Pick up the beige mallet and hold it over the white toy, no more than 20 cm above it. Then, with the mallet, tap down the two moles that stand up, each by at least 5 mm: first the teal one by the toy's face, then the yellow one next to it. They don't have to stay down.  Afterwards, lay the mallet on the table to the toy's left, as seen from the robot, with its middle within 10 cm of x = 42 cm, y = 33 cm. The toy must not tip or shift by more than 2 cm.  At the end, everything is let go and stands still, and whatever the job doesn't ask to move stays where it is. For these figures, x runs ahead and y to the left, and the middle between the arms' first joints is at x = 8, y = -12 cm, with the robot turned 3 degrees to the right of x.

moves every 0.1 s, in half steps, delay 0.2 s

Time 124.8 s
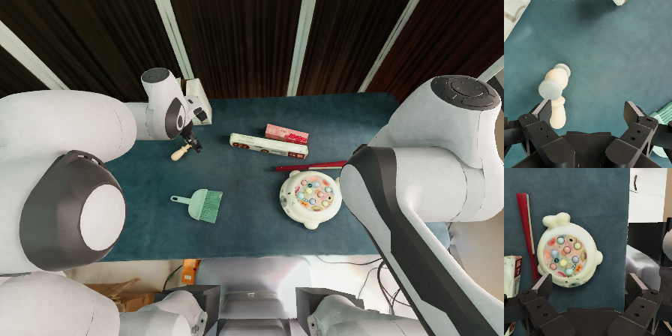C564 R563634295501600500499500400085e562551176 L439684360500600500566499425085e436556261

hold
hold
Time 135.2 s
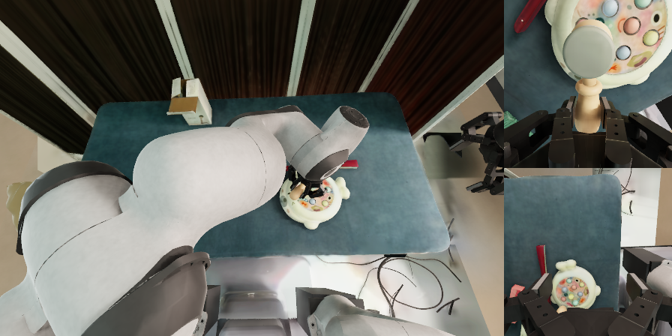C564 R609610296501600500499500400085e564547185 L534675307479596484573505432028e465555251

L471530451
L474542454
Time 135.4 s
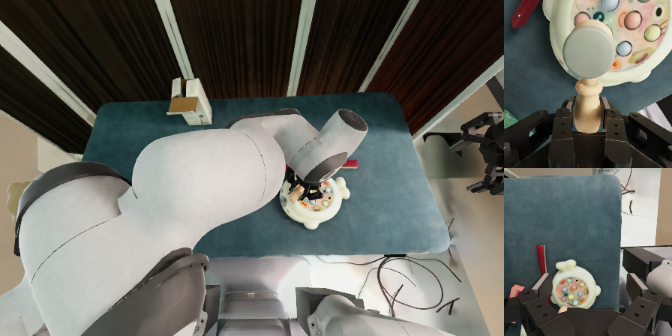C564 R609610296501600500499500400085e564547185 L532677304478596484573505432028e464554250

L482546469
L494542489
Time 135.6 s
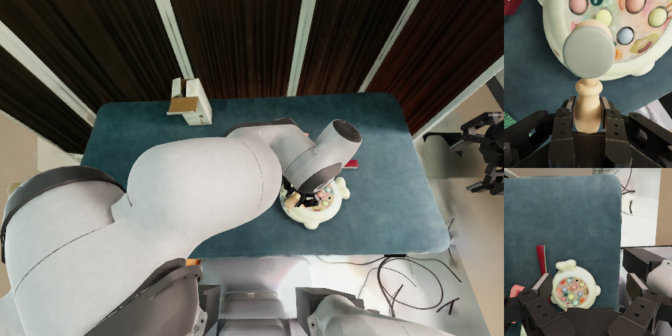C564 R609610296501600500499500400085e564547185 L529681298479596484573505432028e464554249

L499538499
L500526503
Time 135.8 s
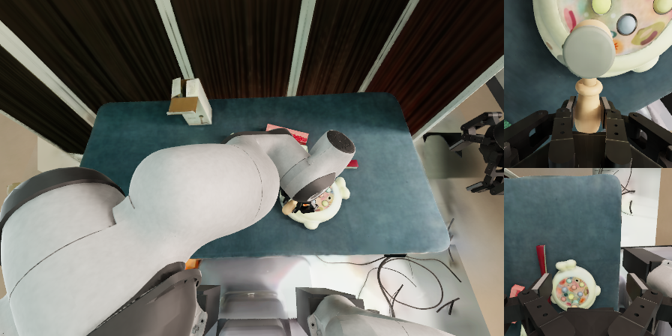C564 R609610296501600500499500400085e564547185 L528687297479596484573505432028e464554250

L500520503
L499510501
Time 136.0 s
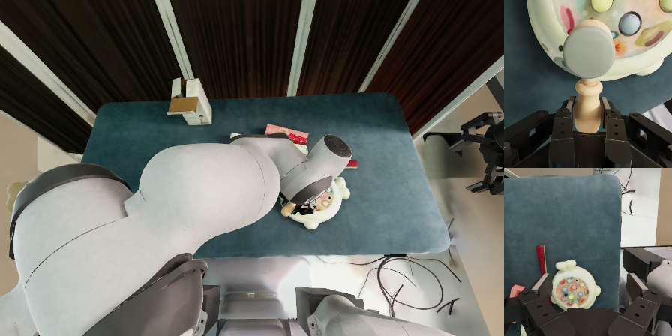C564 R609610296501600500499500400085e564547185 L528689297479596484573504432028e465555251

L500504500
L500490500
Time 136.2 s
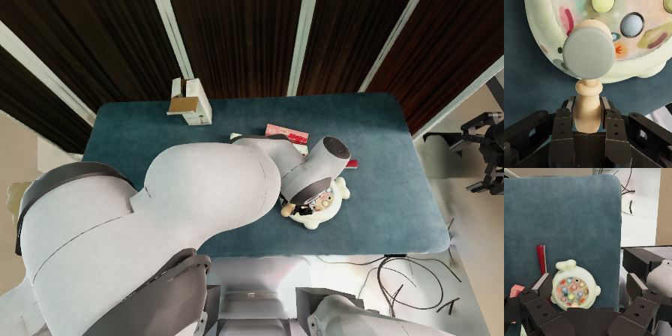C564 R609610296501600500499500400085e564547185 L528689297479596484573505432028e465555251

L500476500
L509458505
L519450509
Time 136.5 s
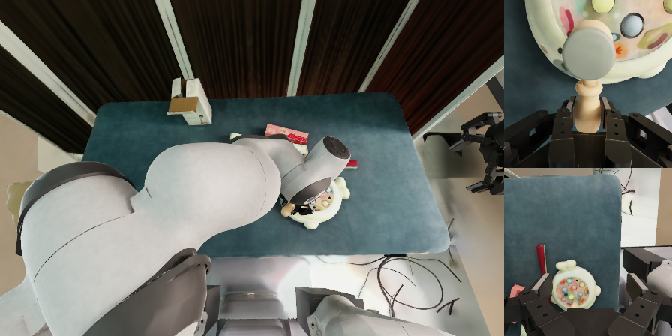C564 R609610296501600500499500400085e564547185 L529687298479597485573505432028e464554250

L533476517
L542506523
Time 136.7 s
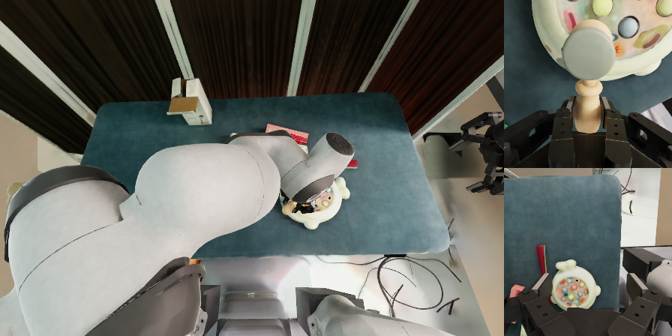C564 R609610296501600500499500400085e564547185 L531682299479597485573505432028e464554249

L529536516
L512542508
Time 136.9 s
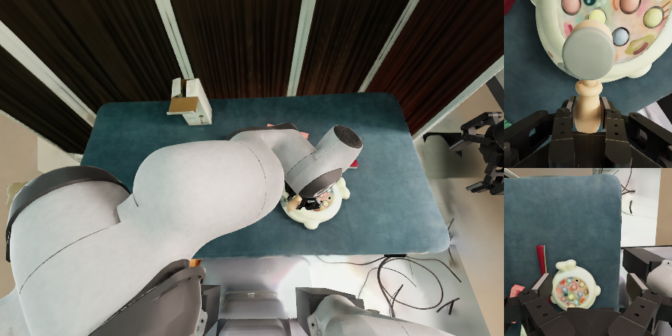C564 R609610296501600500499500400085e564547185 L535683301479597484573504432028e467557252

L499530501
L500520500
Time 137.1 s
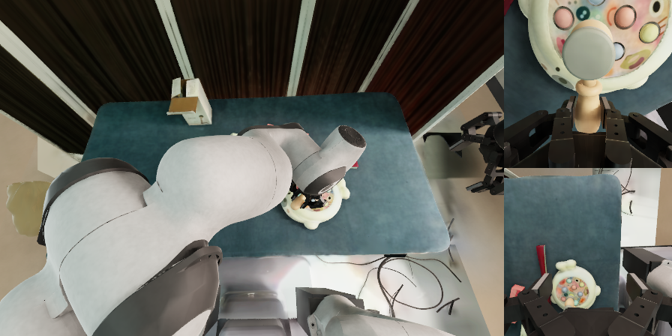C564 R609610296501600500499500400085e564547185 L536687301479596484573504432028e468558254

L500512500
L500506500
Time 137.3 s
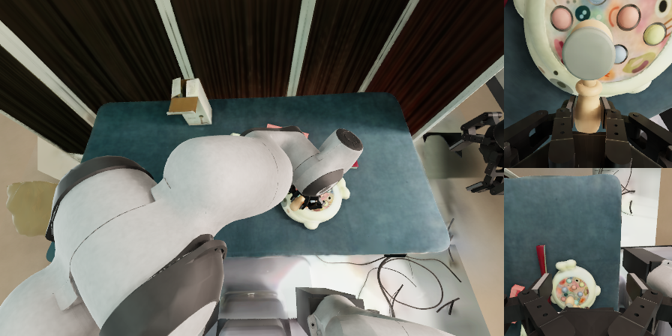C564 R609610296501600500499500400085e564547185 L536689301479596484573505432028e469559255

L499486501
L499472501
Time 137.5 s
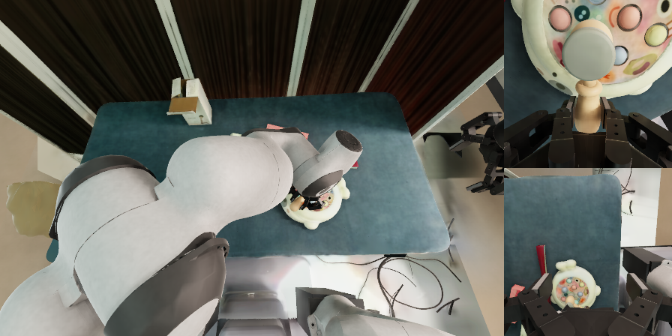C564 R609610296501600500499500400085e564547185 L536690301479596484573505432028e469559255

L492442500
L486424498
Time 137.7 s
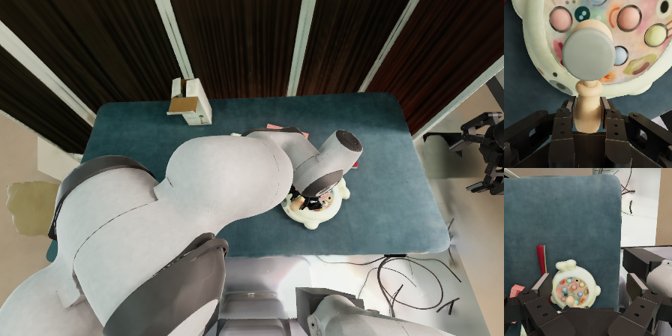C564 R609610296501600500499500400085e564547185 L536686302479597484573505432028e468558253

L481436496
L477462495
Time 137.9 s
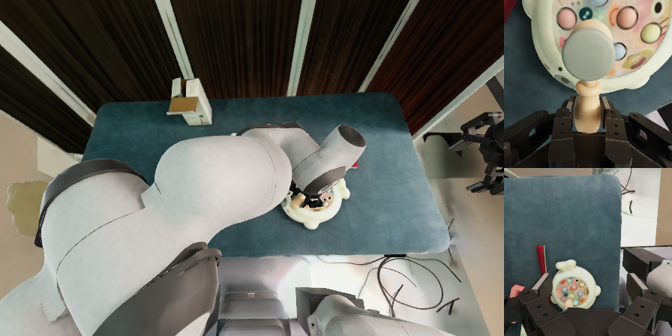C564 R609610296501600500499500400085e564547185 L534677302479597485573505432028e465555250

L486494495
L494500497
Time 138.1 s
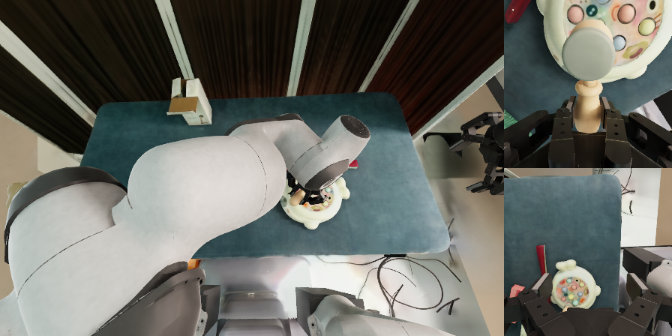C564 R609610296501600500499500400085e564547185 L533675302479596485573505432028e464553248

hold
hold
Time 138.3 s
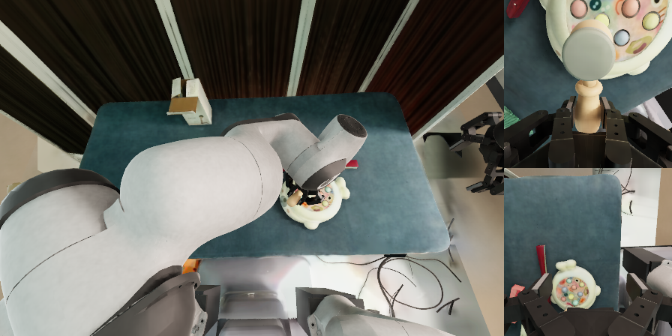C564 R609610296501600500499500400085e564547185 L532675302479596484573505432028e463553248

hold
hold
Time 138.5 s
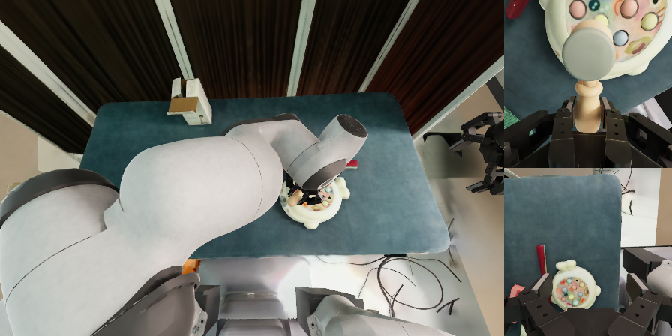C564 R609610296501600500499500400085e564547185 L532675302479596484573505432028e463553248

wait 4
L487492499
L476482499
L446460496503500500490
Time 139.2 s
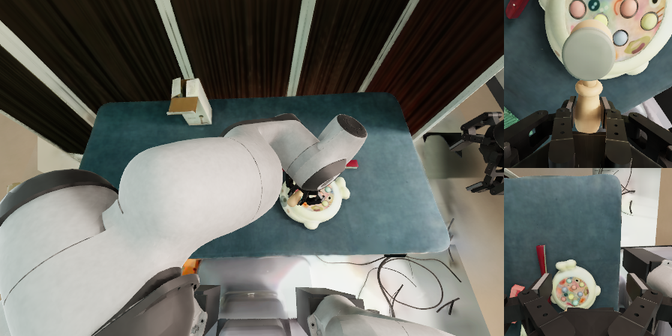C564 R609610296501600500499500400085e564547185 L531674301479597484573505432028e462552246

L426446494
L408440490503500497490
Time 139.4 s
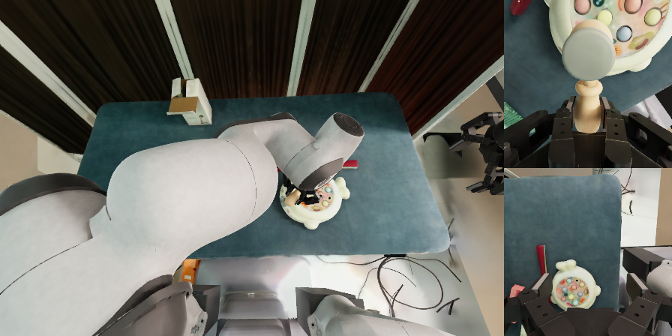C564 R609610296501600500499500400085e564547185 L527671302479597485573505432028e460550243

L406442492503500494490
L416466493
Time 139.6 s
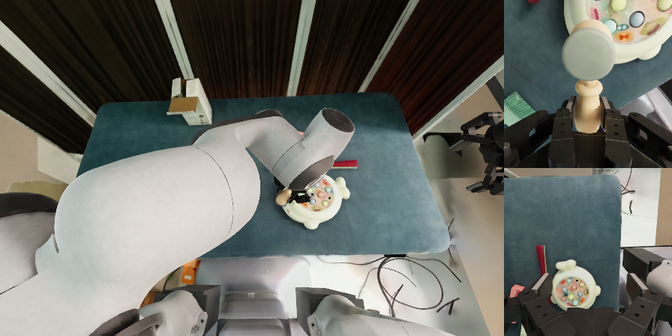C564 R609610296501600500499500400085e564547185 L518664301480597486573505432028e454546235

L428484493
L435496494501500499490
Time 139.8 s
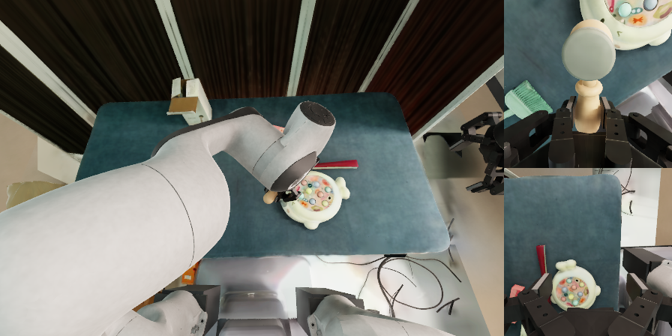C564 R609610296501600500499500400085e564547185 L508659300482598487574505432028e449544228

L460496499
L455496496
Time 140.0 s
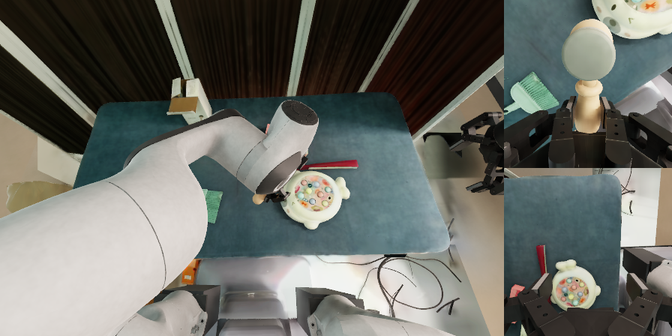C564 R609610296501600500499500400085e564547185 L502659300482597487574505432028e446543223

L447504495501502499490
L423508497
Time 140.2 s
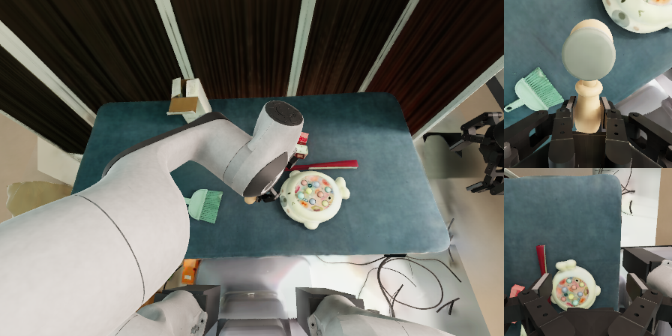C564 R609610296501600500499500400085e564547185 L498658299483598488573505432028e444542220

L449504499
L459506497503500500490
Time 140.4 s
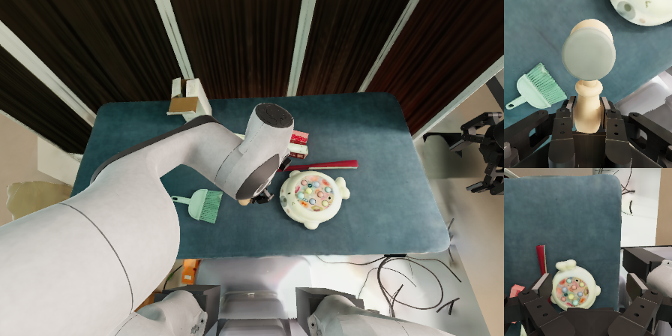C564 R609610296501600500499500400085e564547185 L490659299484598488573504432028e443542217

L450512497504500498490
L423516497
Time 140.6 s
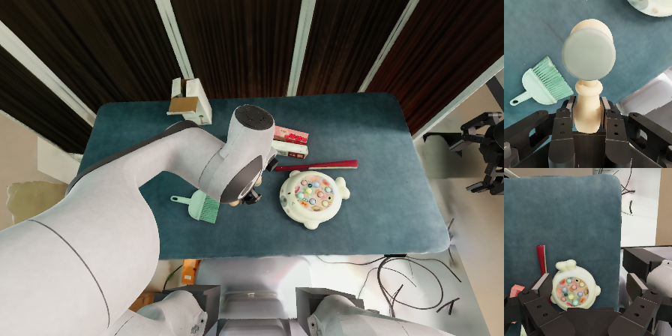C564 R609610296501600500499500400085e564547185 L485660298484598489573504432028e441542213

L449510496
L460510499501502499490
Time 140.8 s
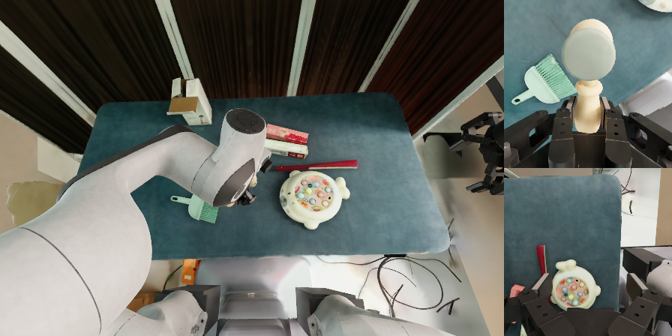C564 R609610296501600500499500400085e564547185 L478661298485598490574504433028e439542211

L452514499
L423520497503500497490
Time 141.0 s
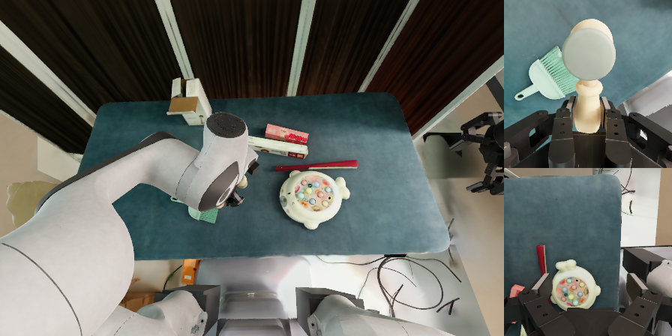C564 R609610296501600500499500400085e564547185 L476662298485598490573504432028e438542209

L452512499
L459510497
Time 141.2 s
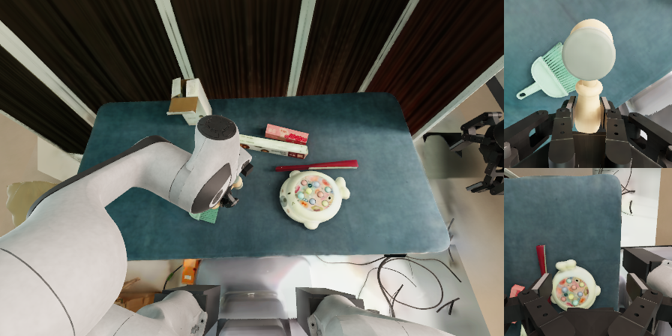C564 R609610296501600500499500400085e564547185 L468664297487599490574503432028e437543207

L449514499501500501490
L423520497503500500490
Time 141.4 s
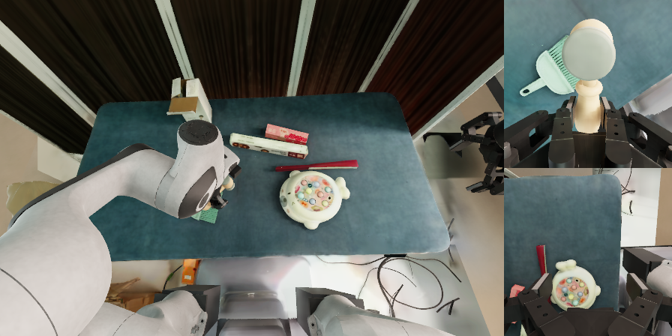C564 R609610296501600500499500400085e564547185 L465665297487599491573503432028e436543205

L450512497
L459510497503500500490
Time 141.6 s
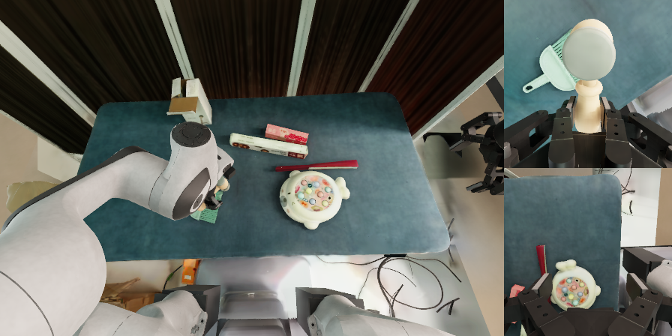C564 R609610296501600500499500400085e564547185 L457667297488599492574503433028e435543204

L448512500501500499490
L423520497
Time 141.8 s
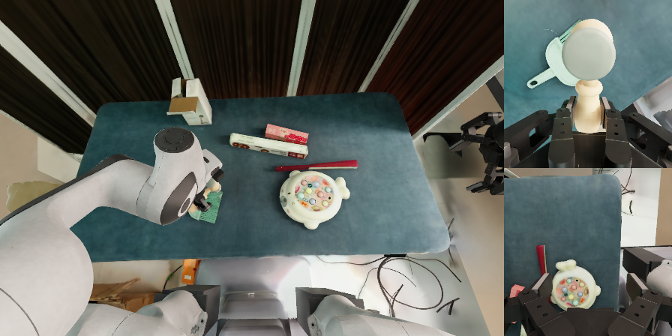C564 R609610296501600500499500400085e564547185 L454668296488599493574504432028e435543202

L450512497501502499490
L462510500503502500490
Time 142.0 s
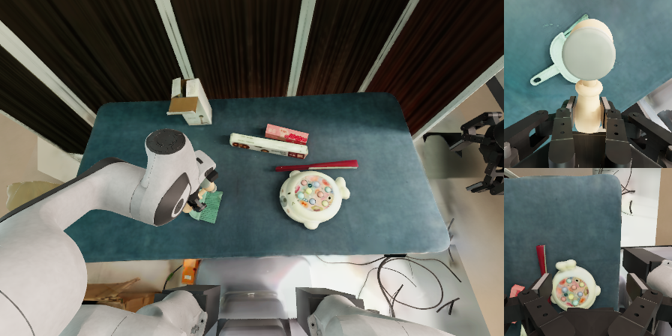C564 R609610296501600500499500400085e564547185 L444670296490599493574503433028e434543202

L449512499
L422520496504500498490
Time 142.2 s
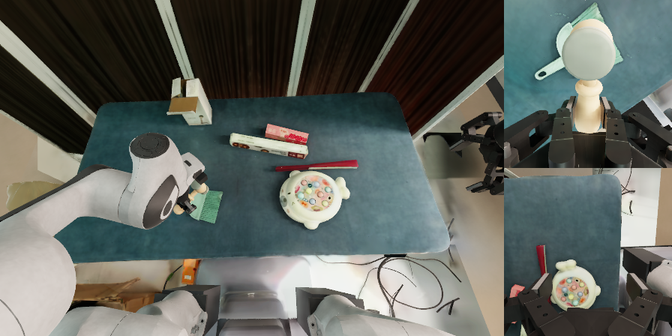C564 R609610296501600500499500400085e564547185 L443671296490599494573503432028e434543201

L450512497
L458512499
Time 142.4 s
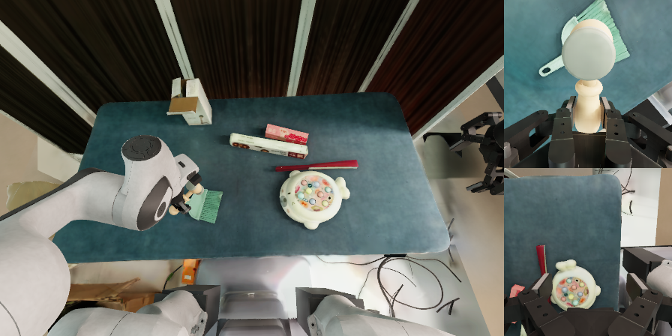C564 R609610296501600500499500400085e564547185 L433673295491599495574503433028e434544201

L446512499
L422520498501500499490
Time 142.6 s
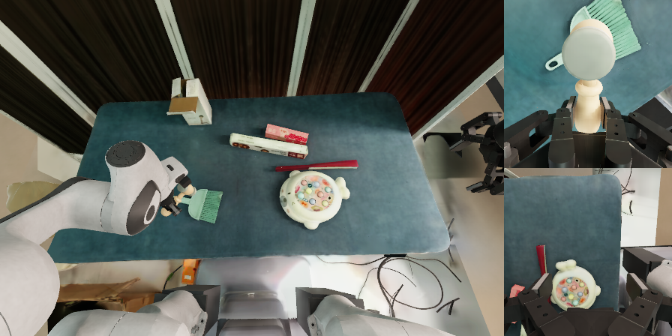C564 R609610296501600500499500400085e564547185 L430674295491599495573504432028e434543201

L450514497
L459512497
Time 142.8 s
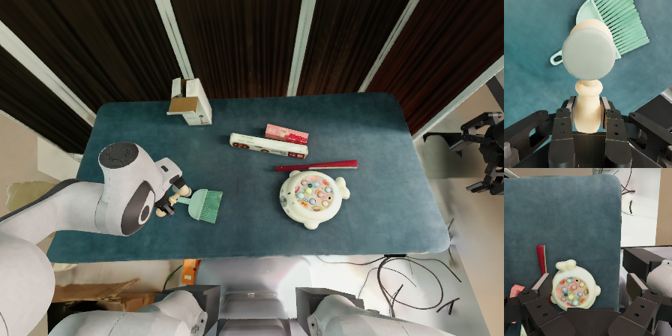C564 R609610296501600500499500400085e564547185 L422676294492600496574503433028e433543202

L448514500500500500490
L422520498501500499490
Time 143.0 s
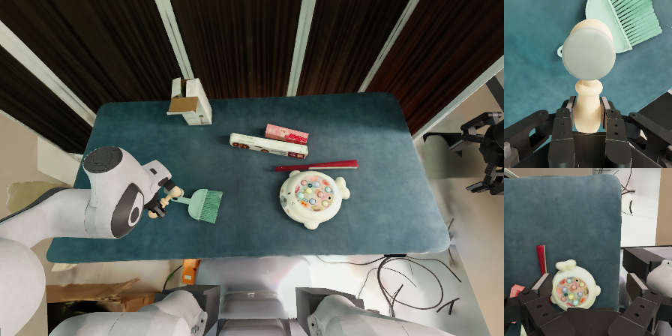C564 R609610296501600500499500400085e564547185 L421677294492600496573503432028e433543203

L449514499
L459512500503500500490
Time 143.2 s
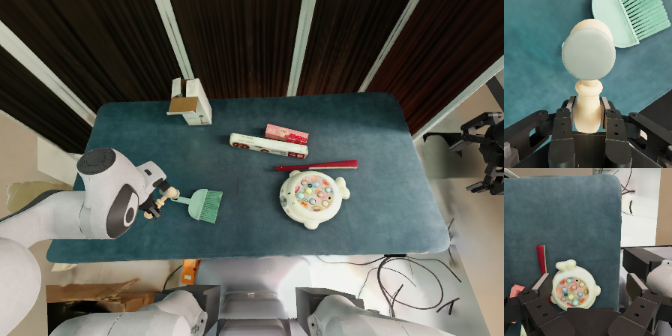C564 R609610296501600500499500400085e564547185 L412679294493600497574503433028e433543205

L448514500
L422524496501500499490
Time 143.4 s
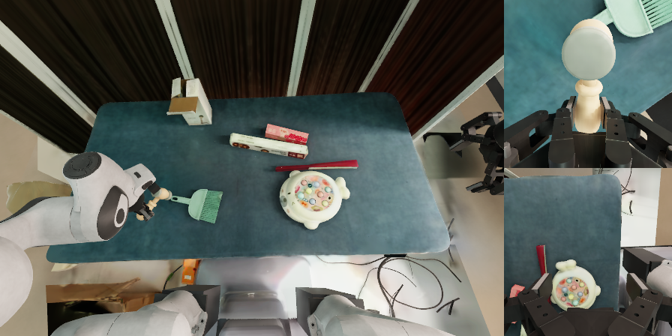C564 R609610296501600500499500400085e564547185 L410680294494600498574503432028e432543207

L449516499
L462518503
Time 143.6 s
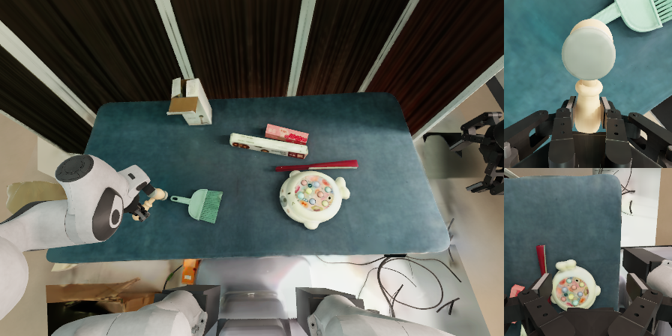C564 R609610296501600500499500400085e564547185 L401682293494600498574503433028e431543210

L452524502501500499490
L429536497
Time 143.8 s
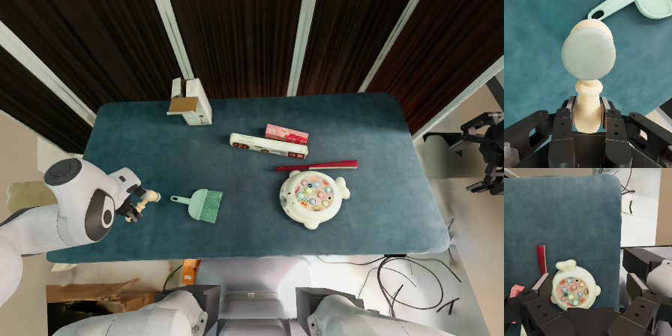C564 R609610296501600500499500400085e564547185 L399683293495600499574503432028e430542214

L455524499
L472530504
